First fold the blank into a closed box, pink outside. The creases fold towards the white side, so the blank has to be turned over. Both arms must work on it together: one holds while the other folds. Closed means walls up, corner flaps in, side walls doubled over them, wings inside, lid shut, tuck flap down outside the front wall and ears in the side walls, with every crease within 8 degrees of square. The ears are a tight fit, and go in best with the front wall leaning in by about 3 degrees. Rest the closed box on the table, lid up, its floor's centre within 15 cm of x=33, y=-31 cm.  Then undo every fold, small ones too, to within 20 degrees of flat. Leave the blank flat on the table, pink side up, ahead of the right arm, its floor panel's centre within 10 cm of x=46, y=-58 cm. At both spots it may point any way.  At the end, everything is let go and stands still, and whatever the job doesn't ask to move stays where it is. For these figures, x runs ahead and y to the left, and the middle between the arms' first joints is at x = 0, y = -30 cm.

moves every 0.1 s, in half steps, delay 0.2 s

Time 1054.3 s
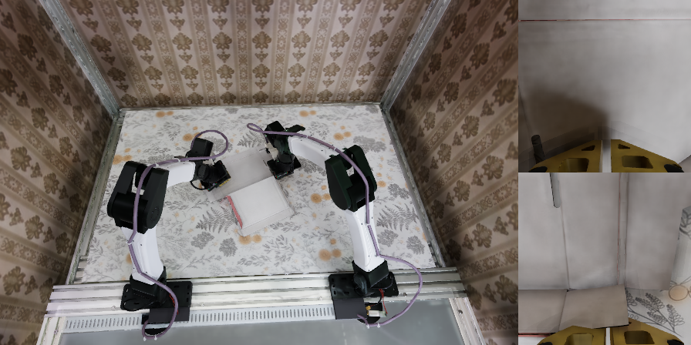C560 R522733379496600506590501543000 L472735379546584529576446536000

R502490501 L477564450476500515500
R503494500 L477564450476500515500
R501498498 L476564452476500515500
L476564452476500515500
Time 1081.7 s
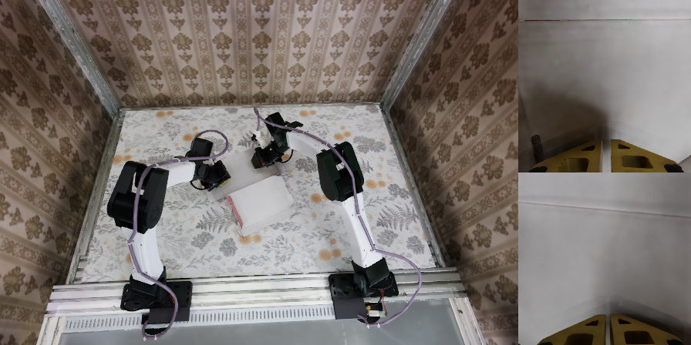C560 R497735390442581495570553548000 L472735379546584529576446536000

R524570481496502479500 L476564452476498515500
R524570481496502479500 L476564452476498515500
R524570481496502479500 L476564452476500515500
R524570481496502479500 L476564452476498515500
R524568481496502479500 L477564450476500515500
R524570481496502479500 L482544464483500512500
R524568481496502479500 L488526476490500507500
R524568481496502479500 L494508488495500504500
R524570481496502479500 L500490500500500500500
R524570481496502479500 L497476498495502506500
R524568481496502479500 L494460495492502511500
R524570481496502479500 L490446493488502516500
R524568481496502479500 L493432500491504516500
R524570481496502479500 L498418506495506514500
R524570481496502479500 L502410511499506512500
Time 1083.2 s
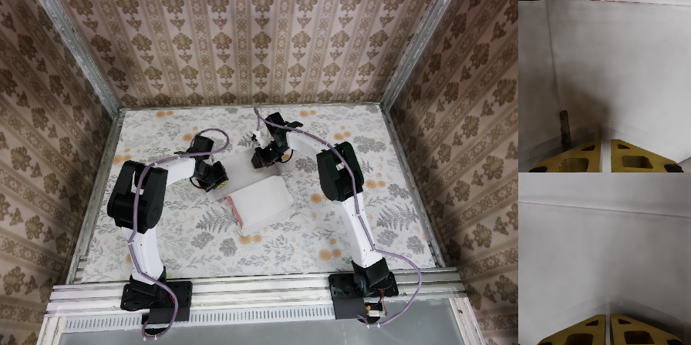C560 R497735390442581495570553548000 L469734375539590519580457543000

R524570481496502479500 L504410508499508512500
R524568481496502479500 L502412504496508512500
R524570481496502479500 L498422476495506516500
R524570481496502479500 L494436448494506521500
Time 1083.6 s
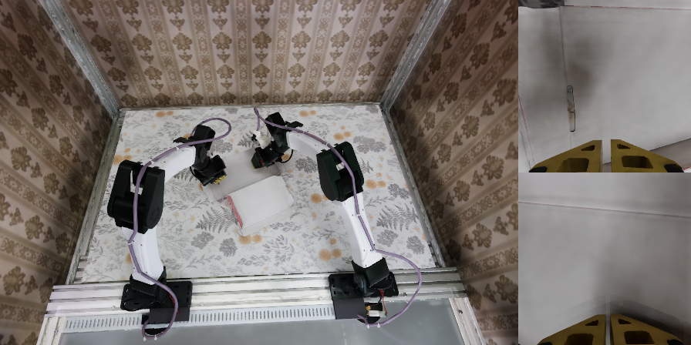C560 R497735390442581495570553548000 L468727375532594513583465544000

R524570481496502479500 L495452441496504519500
R524568481496502479500 L494444435500504520500
R524568481496502479500 L489440434502500521500
R524570481496502479500 L489446442501498518500
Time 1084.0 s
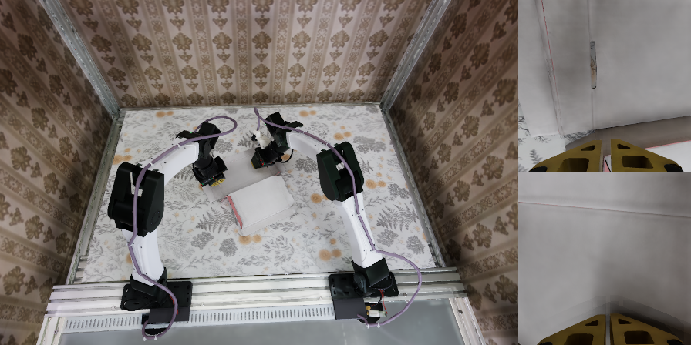C560 R497735390442581495570553548000 L466722367522598504588479543000

R524568481496502479500 L497460448501496516500
R524570481496502479500 L502476454502496514500
R524570481496502479500 L505484456503496512500
R524570481496502479500 L507478475505494506500
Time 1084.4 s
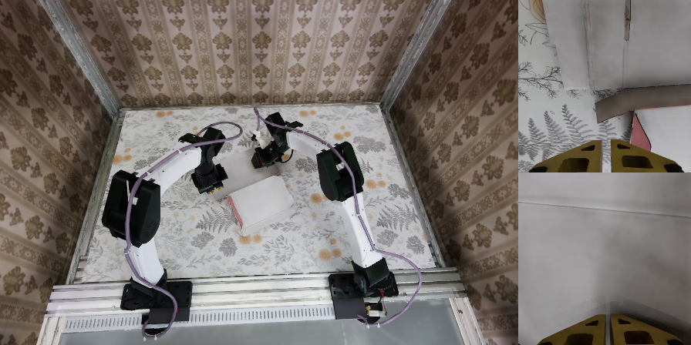C560 R497735390442581495570553548000 L465719356509600499591492541000

R524570481496502479500 L508474486509494504500
R524570481496502479500 L509472492512494501500
R524570481496502479500 L511474486510496500500
R526570482496502479500 L511474486510496500500
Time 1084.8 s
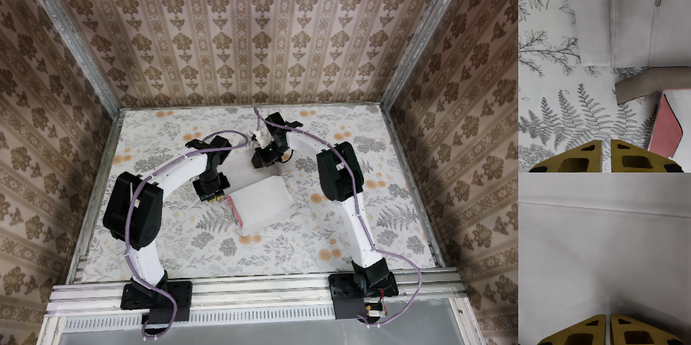C560 R497735390442581495570553548000 L465721351502600495591500541000

R524570481496502479500 L510472490510496500500
R524570481496502479500 L510474493510496500500
R524570481496502479500 L512474491508496499500
R526568482496502479500 L510474493508496499500
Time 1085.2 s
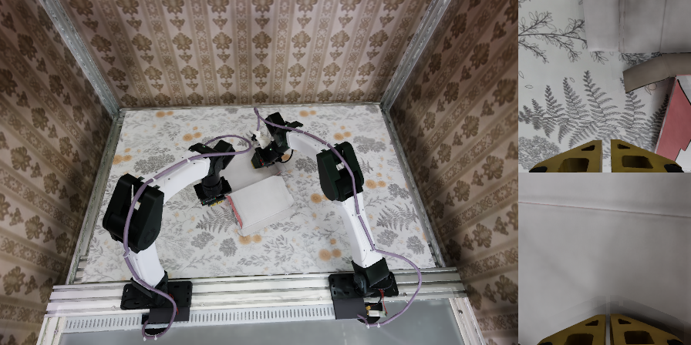C560 R497735390442581495570553548000 L465722347499600495591503541000

R524570481496502479500 L510472497510496497500
R524570481496502479500 L508470503511496496500
R524570481496502479500 L506470505511496496500
R524570481496502479500 L508470506511496496500
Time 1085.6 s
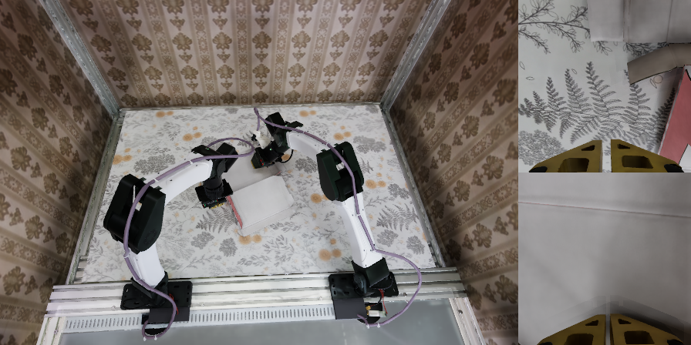C560 R497735390442581495570553548000 L466722346498600494591505541000

R524568481496502479500 L508470506511496496500
R524570481496502479500 L508474506509498494500
R524570481496502479500 L506484505505498496500
R524570481496502479500 L505494504
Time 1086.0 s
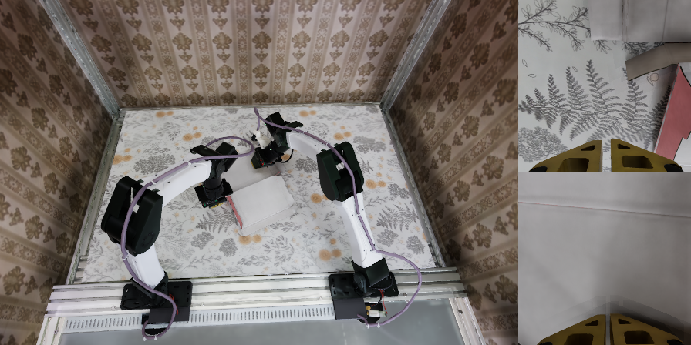C560 R497735390442581495570553548000 L466719346499600497591502542000

R524570481496502479500 L503498502
R524570481496502479500 L504498505
R524570481496502479500 L504500505
R524568481496502479500 L504498505
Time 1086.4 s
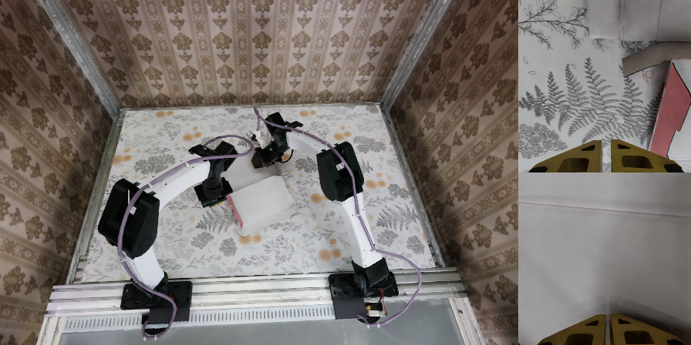C560 R497735390442581495570553548000 L466718346499600498590502543000

R524570481496502479500 L504498505
R524570481496502479500 L504498505
R524570481496502479500 L502500504
R524570481496502479500
R524570481496502479500
R524570481496502479500
R524570481496502479500 L503522502
R524570481496502479500 L506540505
R524570481496502479500 L509554504500502500500
R524570481496502479500 L509564504
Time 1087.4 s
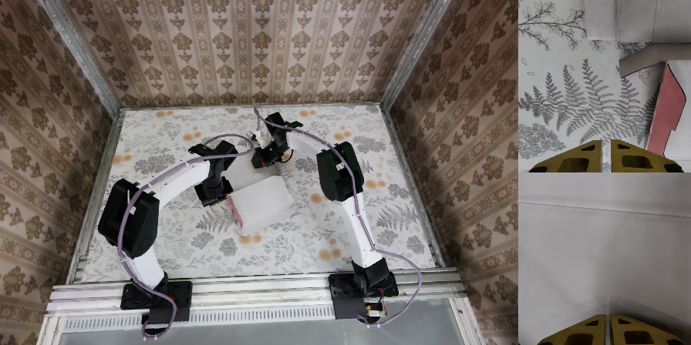C560 R497735390442581495570553548000 L467718347500600499590501543000

R524570481496502479500 L507564500
R524570481496502479500 L506548502
R524570481496502479500 L506542505501502498500
R524568481496502479500 L505540504
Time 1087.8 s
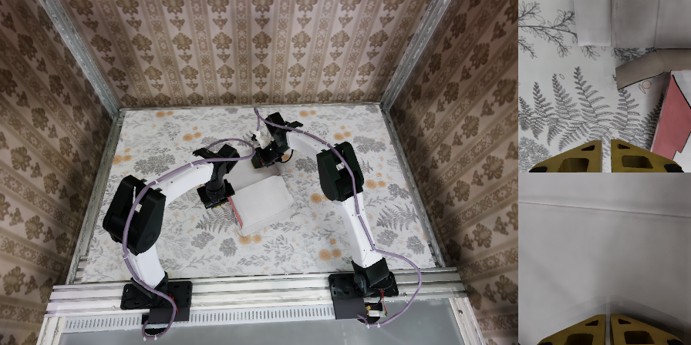C560 R497735390442581495570553548000 L467724347500600498590501543000

R524570481496502479500 L504544501
R524570481496502479500 L502546497
R524570481496502479500 L502544497499504502500
R524570481496502479500 L502542497
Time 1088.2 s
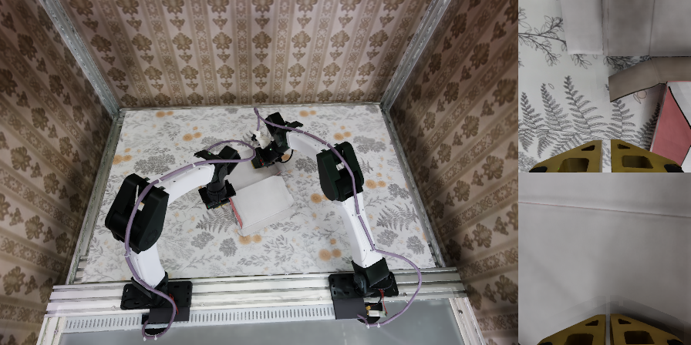C560 R497735390442581495570553548000 L468727348500600499590500543000

R524570481496502479500 L502538497
R524570481496502479500 L500532497
R526570482496502479500 L498528496
R524570481496502479500 L498526493
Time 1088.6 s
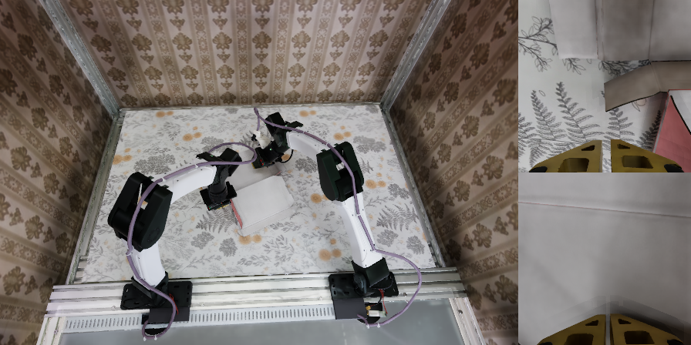C560 R497735390442581495570553548000 L469729348500600500591500542000

R524570481496502479500 L498526493
R524570481496502479500 L496526492
R524570481496502479500 L496522495
R524570481496502479500 L498512499
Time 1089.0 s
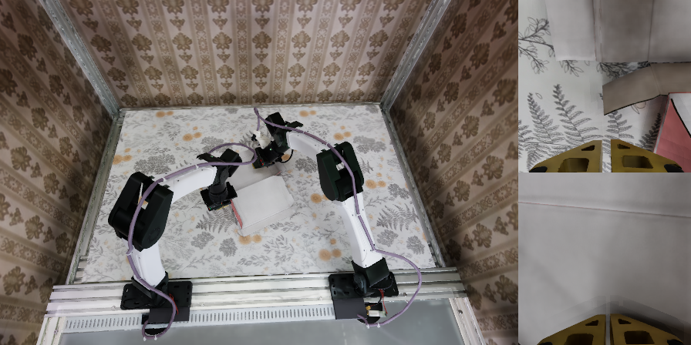C560 R497735390442581495570553548000 L469731348500600499591500542000

R524570481496502479500 L500504503
R524570481496502479500
R524570481496502479500
R526570482496502479500
